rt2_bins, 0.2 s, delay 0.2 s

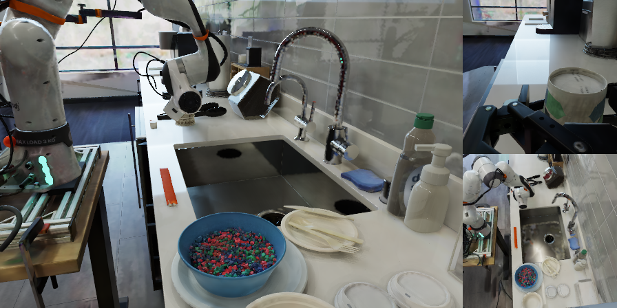R 381 460 129, 0 99 -11, 100 0 -1, 88. Camera 277 -892 403, 21 91 -37, 97 -22 0

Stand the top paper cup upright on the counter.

0 128 127 128 127 128 128 55
